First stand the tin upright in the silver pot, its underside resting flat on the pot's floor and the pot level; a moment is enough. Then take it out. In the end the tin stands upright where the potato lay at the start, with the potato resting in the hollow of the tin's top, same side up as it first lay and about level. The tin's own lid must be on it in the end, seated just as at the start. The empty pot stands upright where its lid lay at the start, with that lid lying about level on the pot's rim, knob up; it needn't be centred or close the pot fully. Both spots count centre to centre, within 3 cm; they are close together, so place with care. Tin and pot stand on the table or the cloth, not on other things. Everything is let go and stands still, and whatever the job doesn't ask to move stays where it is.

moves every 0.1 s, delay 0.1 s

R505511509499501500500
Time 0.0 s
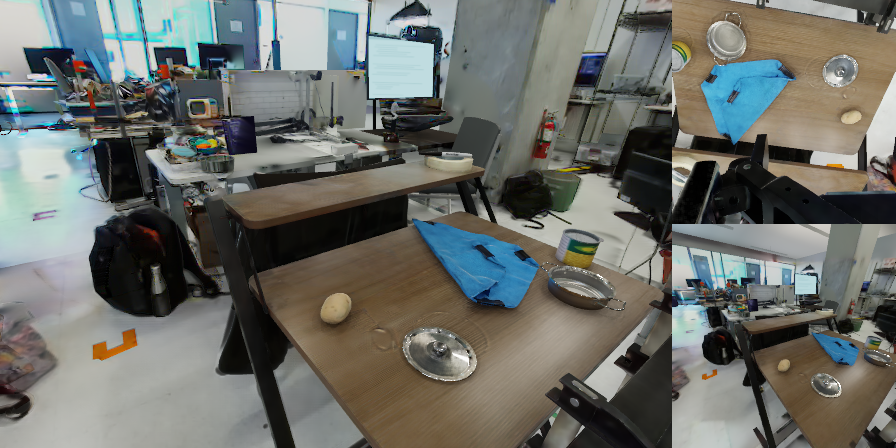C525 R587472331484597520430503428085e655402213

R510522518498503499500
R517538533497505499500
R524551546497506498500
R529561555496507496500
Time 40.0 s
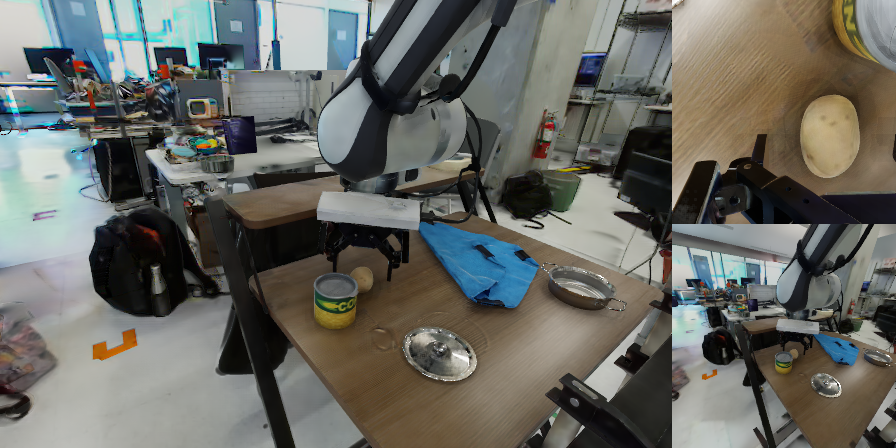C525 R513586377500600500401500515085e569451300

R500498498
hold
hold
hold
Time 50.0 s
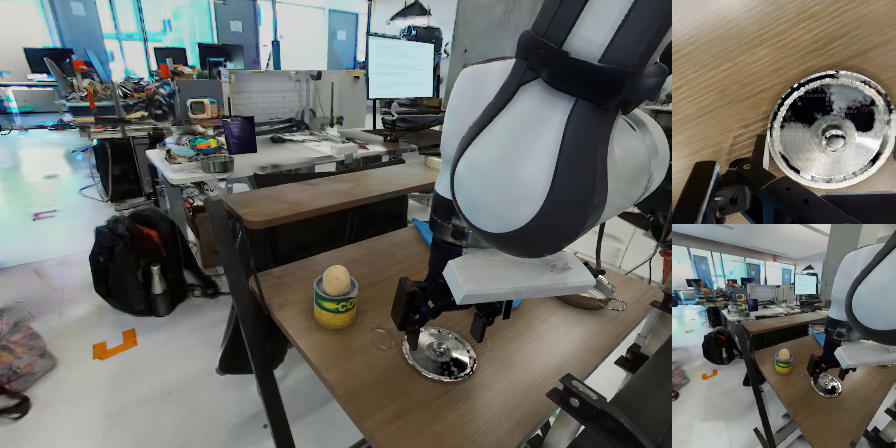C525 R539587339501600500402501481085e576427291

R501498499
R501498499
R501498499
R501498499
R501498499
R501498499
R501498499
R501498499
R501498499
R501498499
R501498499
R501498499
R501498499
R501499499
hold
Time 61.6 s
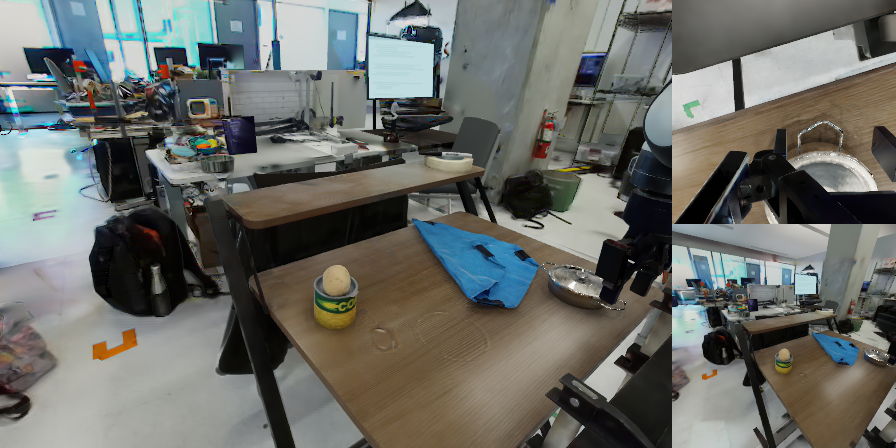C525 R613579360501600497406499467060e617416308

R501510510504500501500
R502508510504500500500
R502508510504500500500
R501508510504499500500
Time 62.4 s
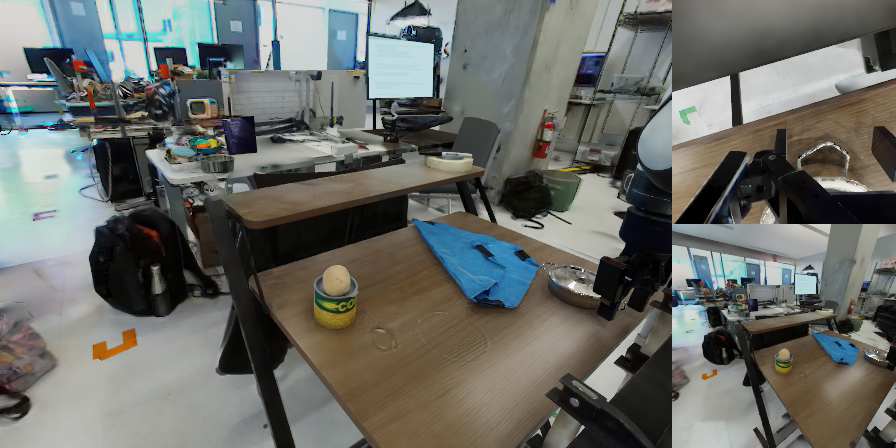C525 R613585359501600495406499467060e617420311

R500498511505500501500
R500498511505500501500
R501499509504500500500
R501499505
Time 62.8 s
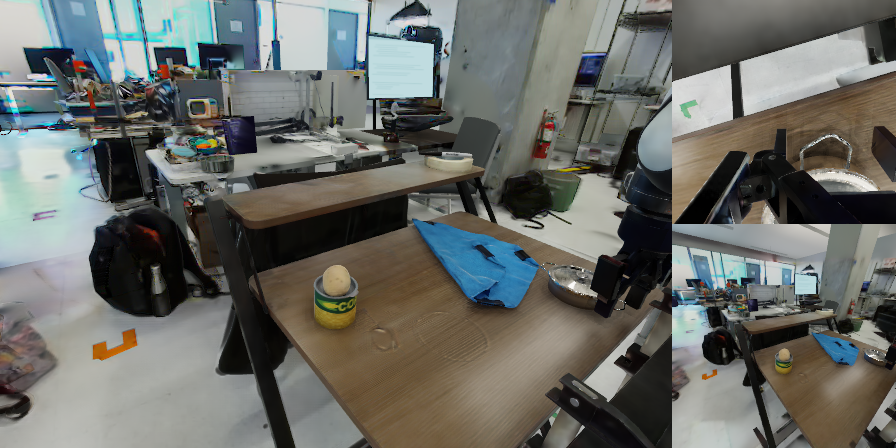C525 R613585360500600498406500466060e617421312

R500500502
hold
hold
hold
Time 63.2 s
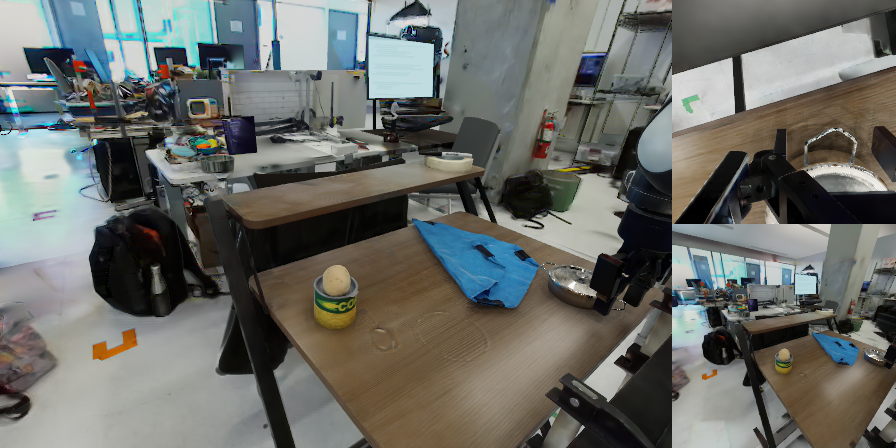C525 R614585362500600500406500467060e617421312

hold
R499500499500500500460
R499500500500500500460
R500500500500500500460
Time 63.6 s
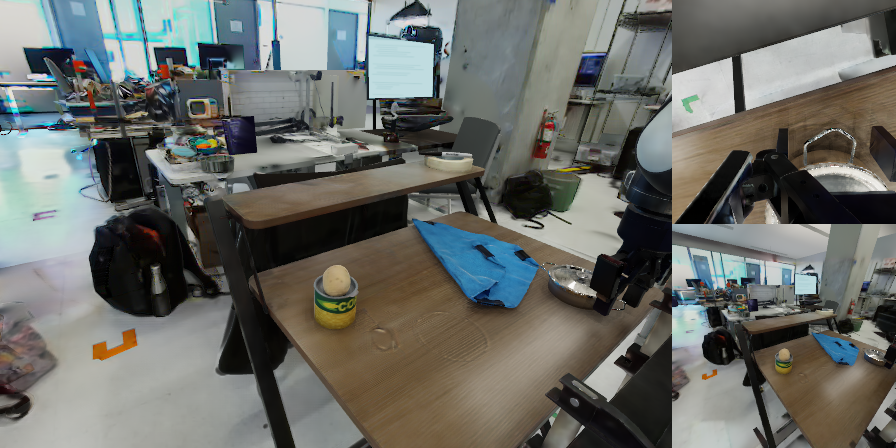C525 R613585361500600500406500467053e617421312

R500500500500500500460
R501500500500500500461
R501500500500500500464
R501500500500500500464
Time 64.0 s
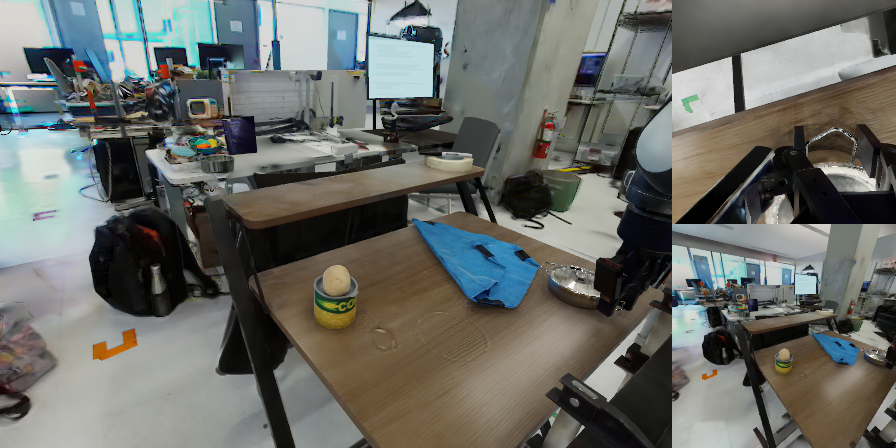C525 R613585361500600500406500467036e617421312

R501500500500500500464
R501500500
R501500500
R501500500
R501500500
R501486495498500500490
R501473490496500499490
R496461489496500500490
R490452488497500500490
R475455487500500500490
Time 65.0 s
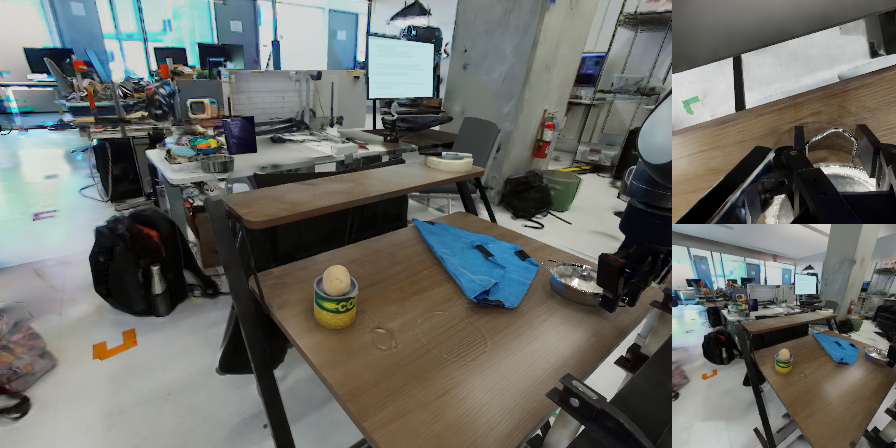C525 R613582361500600499406500466036e616419310

R464463485503500501490
R465474483
R464484479
R463490477
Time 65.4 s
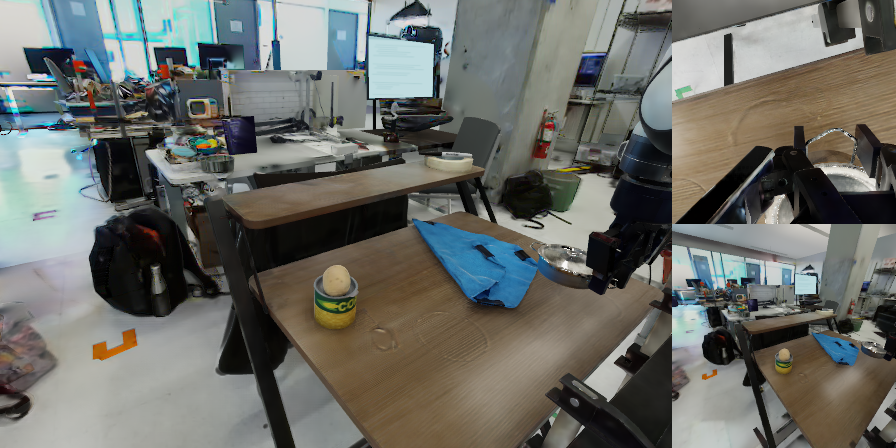C525 R604573359499600501407500463036e613412303

R461493476501503500490
R470493481501503500490
R470493480
R469494479
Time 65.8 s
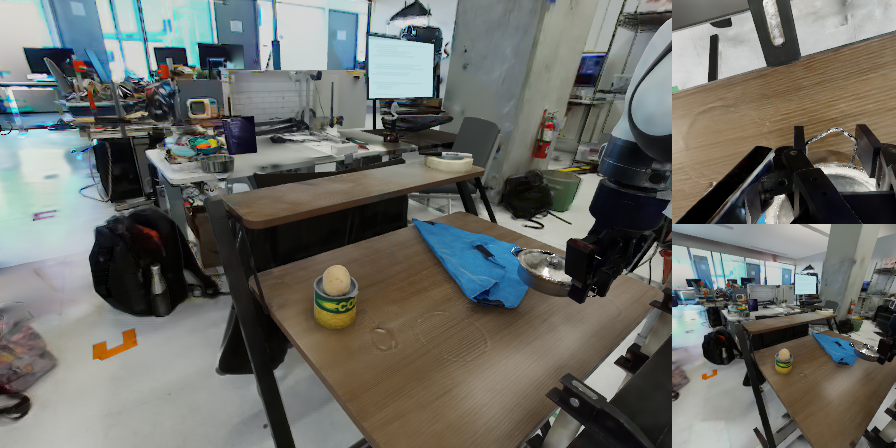C525 R591574353499600501407500463036e607412300

R465495476500503500490
R472494480
R470495479
R469496478499503499490
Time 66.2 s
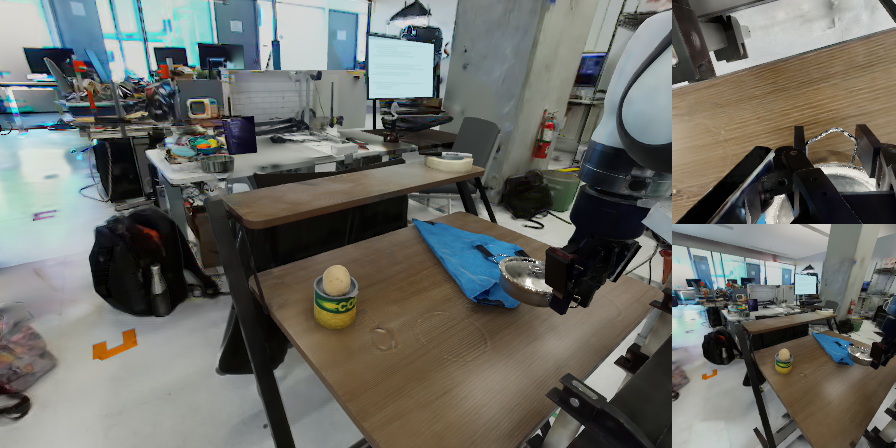C525 R583574347499600501407499463036e602412297

R465497475
R473497480
R472499478499502499490
R472501477498502498490
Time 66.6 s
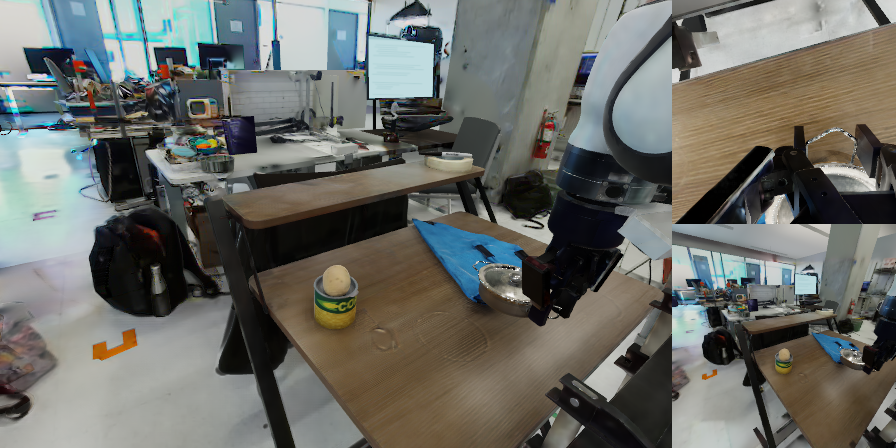C525 R571574341499600501407499462036e596412293

R468502475498503498490
R475501481498503498490
R472502481498503498490
R469502483498503498490
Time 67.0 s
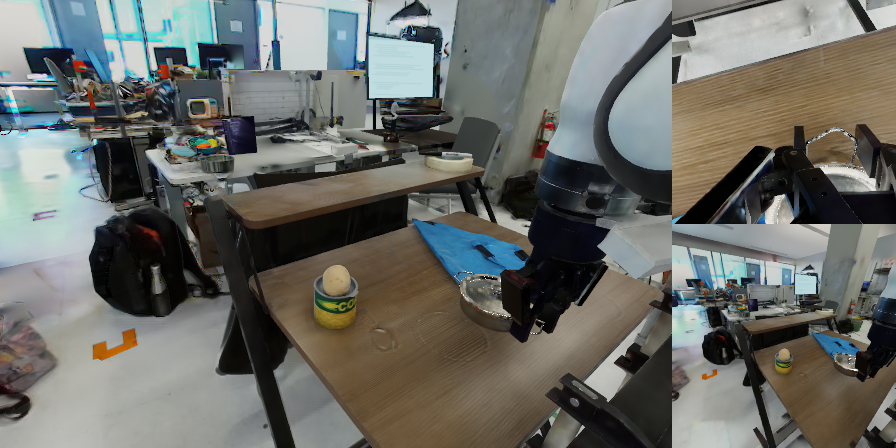C525 R562575334499600500408500462036e591412289

R463502481498503498490
R471502485498503498490
R469503487499503499490
R470504491500503500490
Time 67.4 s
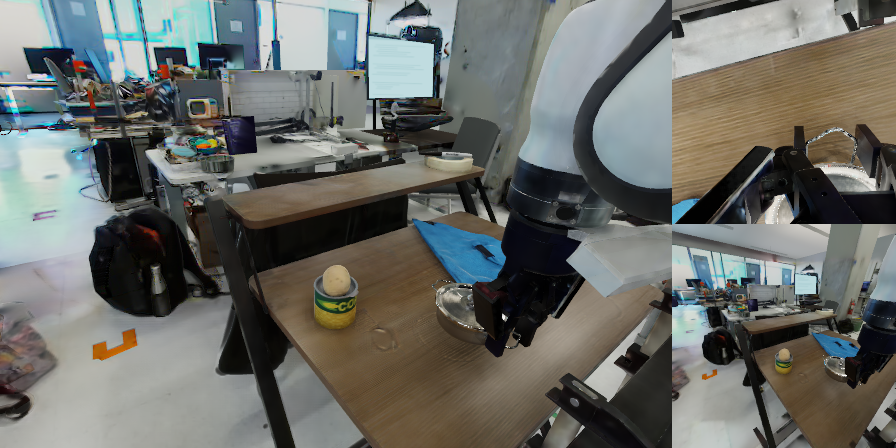C525 R553576329499600500408499461036e587413286

R470505493500503500490
R476504495500503500490
R482509497500503500490
R488513499500503500490
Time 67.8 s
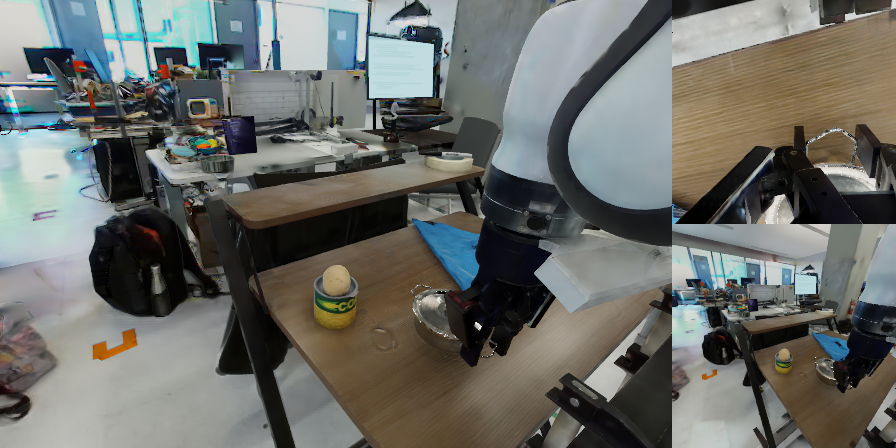C525 R546577327498600501408499461036e583415285

R491515500500503500490
R492514501501503500490
R493512500500503500490
R495511499500503500490
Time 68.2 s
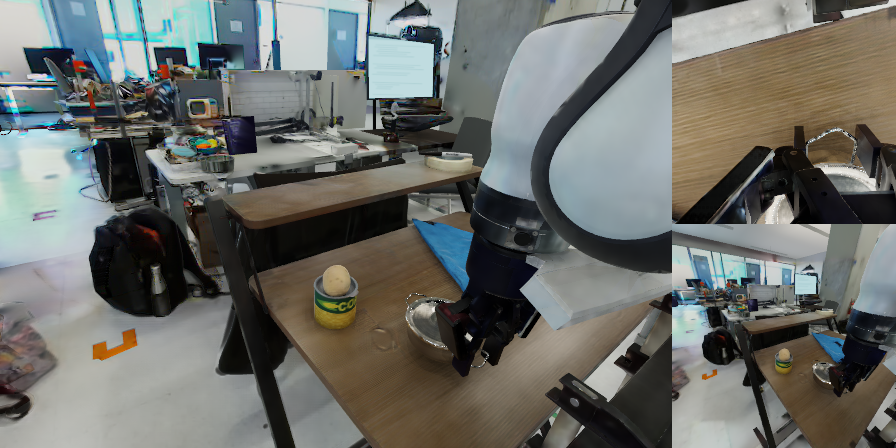C525 R544581326499600501408499461036e580418286

R495509498499503500490
R497508497499504499490
R498508497499504499490
R498506497499503499490
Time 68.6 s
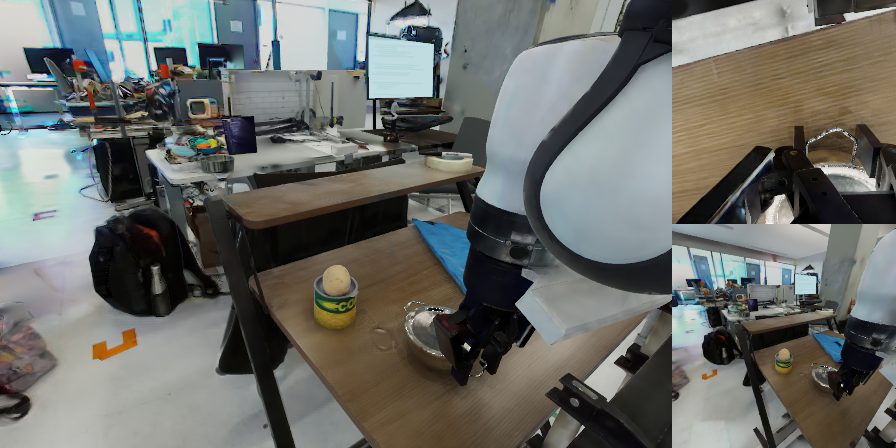C525 R545584326500600501408500461036e578420287

R497503498499503500490
R496501499499503500490
R495500499
R496500499499503500490
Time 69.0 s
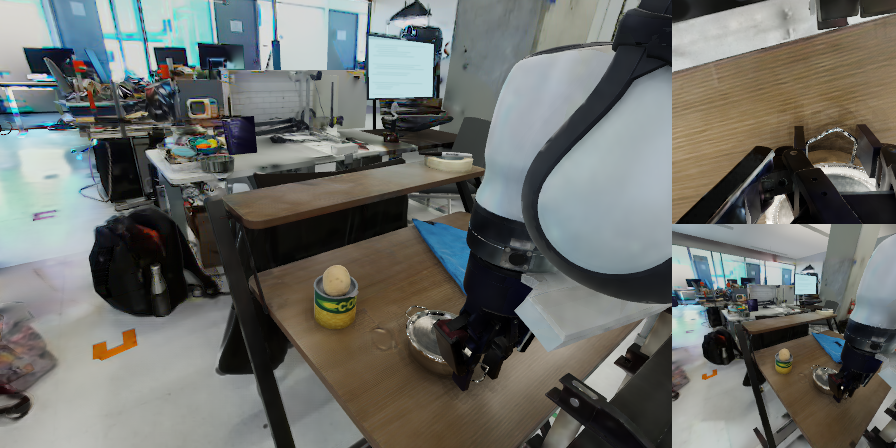C525 R545585326500600500408500461036e578421287

R496500499499503500490
R497499499
R498499499
hold
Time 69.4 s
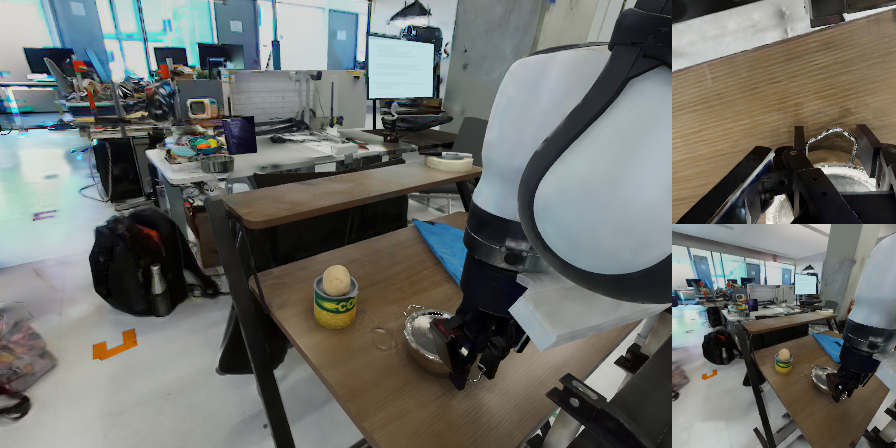C525 R544585326500600500407500463036e578421287

hold
hold
hold
hold
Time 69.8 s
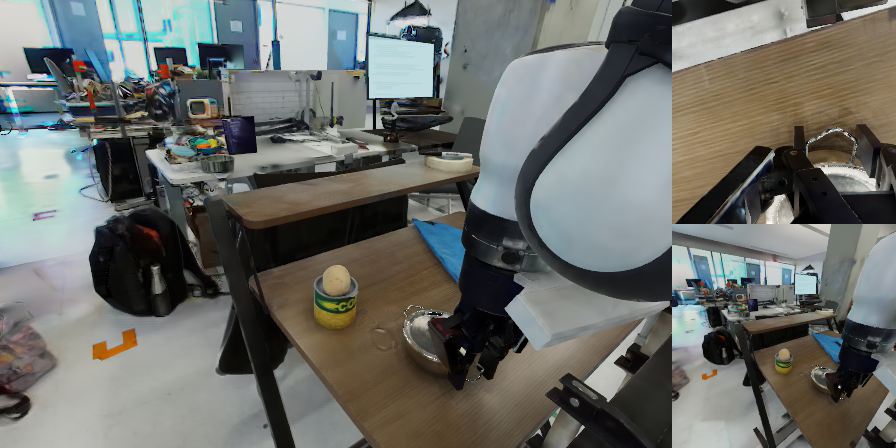C525 R544585325500600500407500464036e578421287

hold
R502500499
R502500499
R502500499
R502500499
R502500499
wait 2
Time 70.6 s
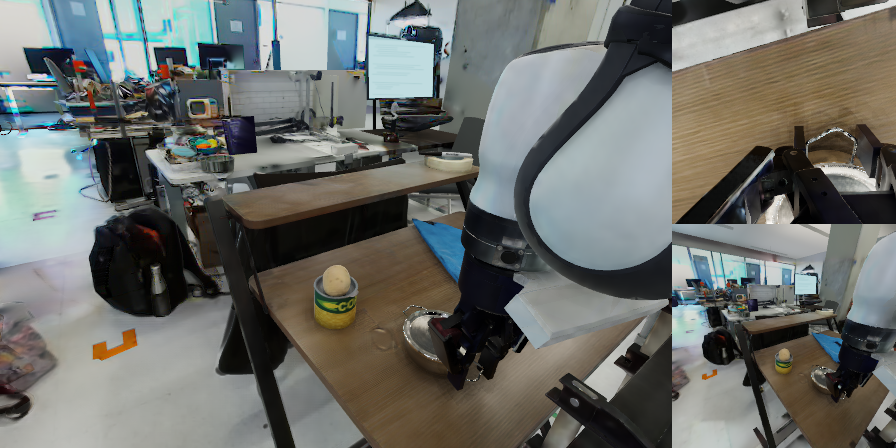C525 R544585326500600500407500464036e578421287

hold
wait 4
R502499497500500499523
R503499496499500499523
R505485494499500498523
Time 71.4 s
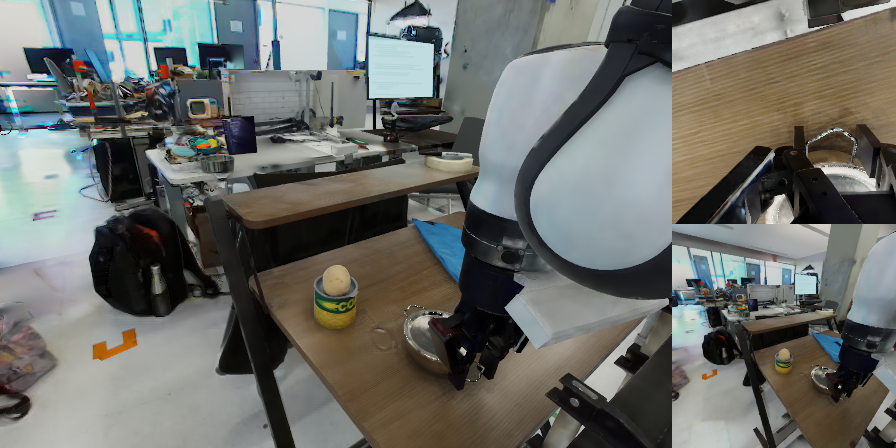C525 R544585325500600499407500464039e578421287

R505469495499500498517
R501447502500500499508
R497428508
R493423513
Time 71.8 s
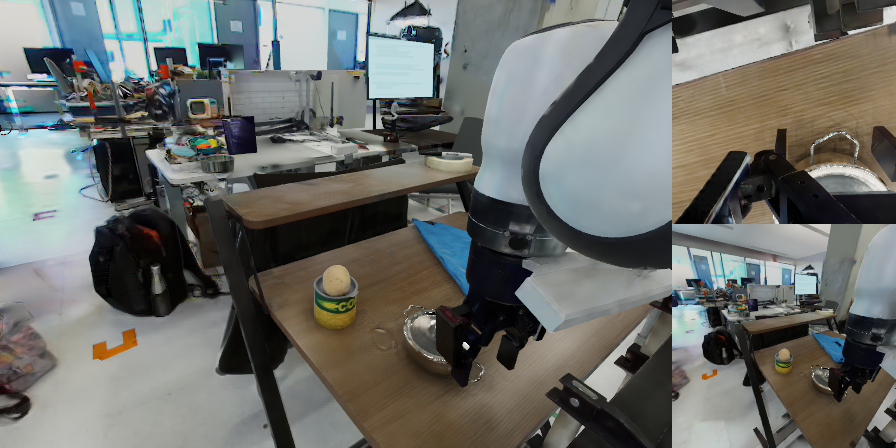C525 R546579325503600496407502463059e581417284

R491426516
R489439517503500502500
R487452519504500504500
R489470513504500503500
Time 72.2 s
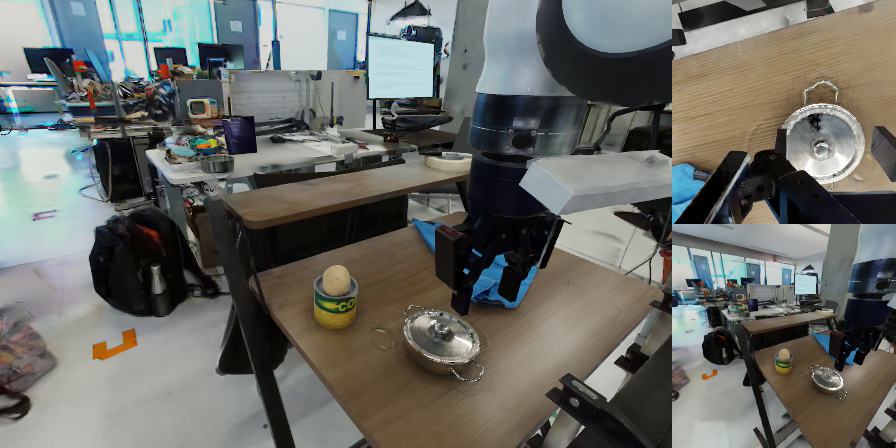C525 R543558331502600498407501463059e591405277

R491484507503500502500
R493493502
R494497501
R494497501
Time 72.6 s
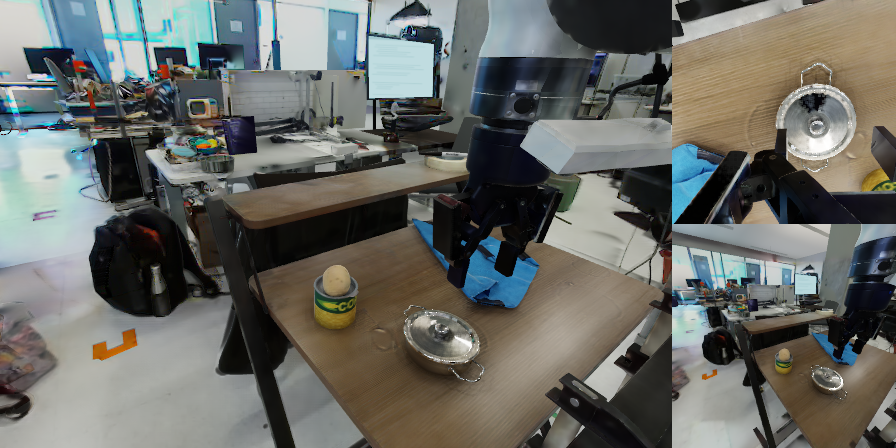C525 R542554332501600498407500463059e594403276

R494497501
R495497501
R496497502
R497498503
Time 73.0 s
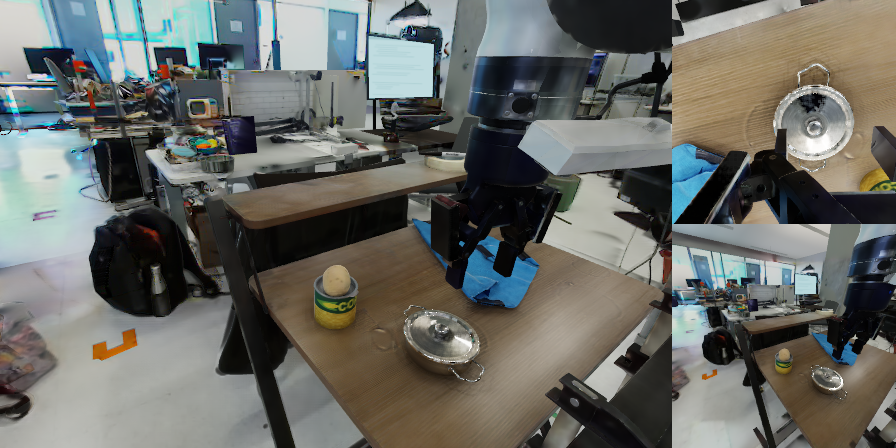C525 R542554332501600499407501463059e593403275

R498498503
R498499503
R498500503
R498500502
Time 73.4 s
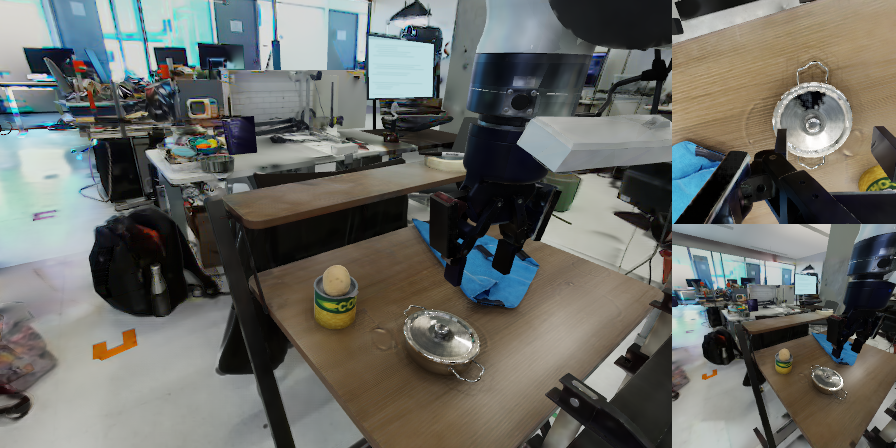C525 R541554332501600500407500463059e593403275

hold
hold
hold
hold
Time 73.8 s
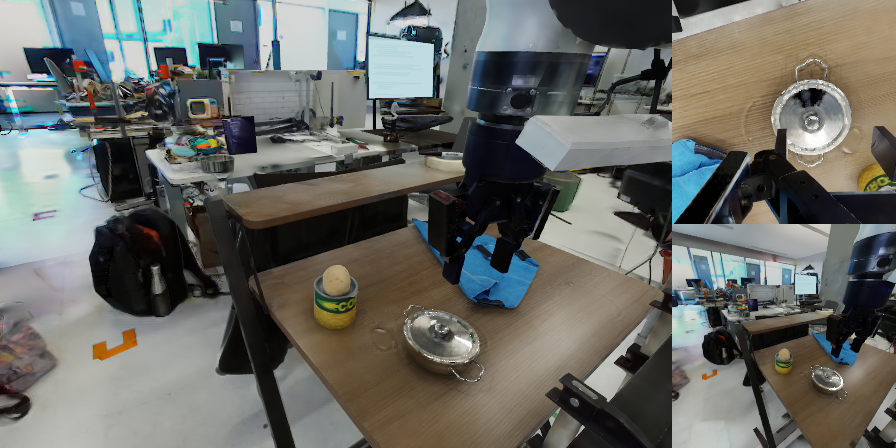C525 R541553333500600500407500463059e593403275

hold
hold
hold
hold
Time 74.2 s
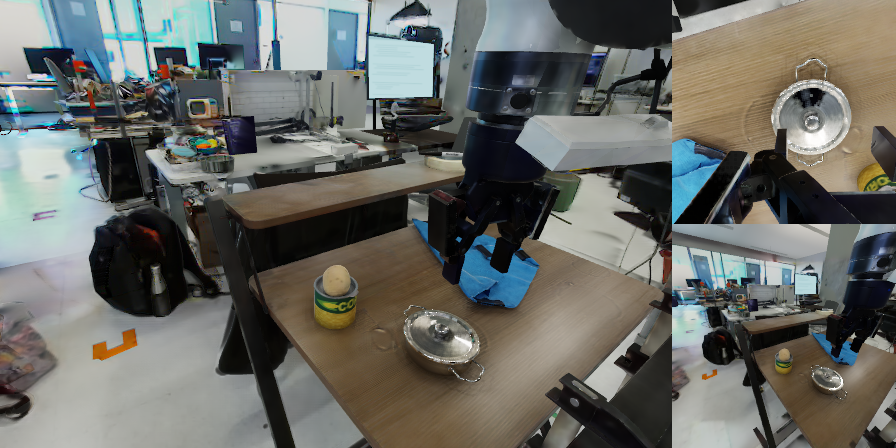C525 R541553333500600500407500463059e593403275

hold
hold
hold
hold
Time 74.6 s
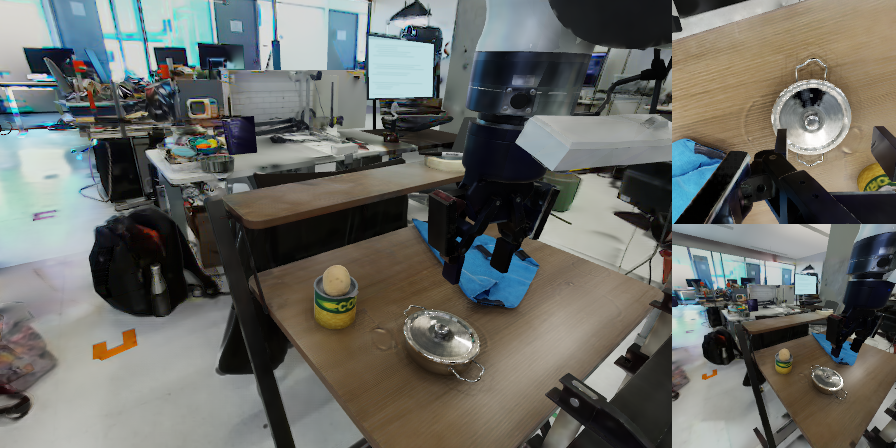C525 R541553333500600500407500463059e593403275

hold
hold
hold
hold
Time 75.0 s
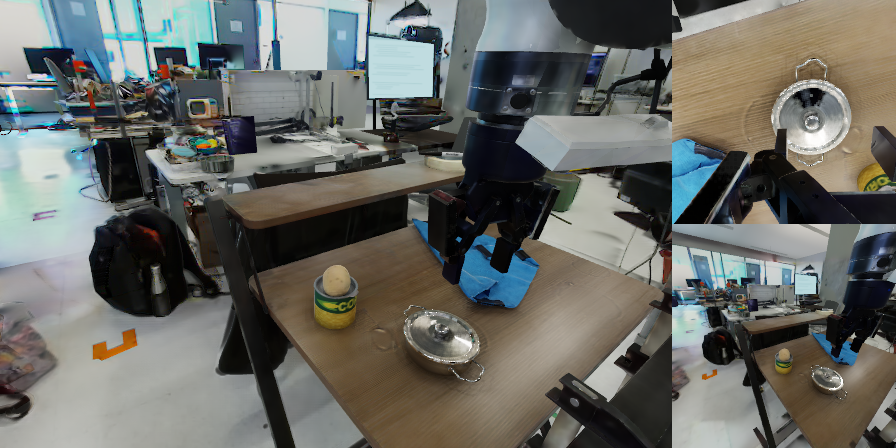C525 R541553333500600500407500463059e593403275

done
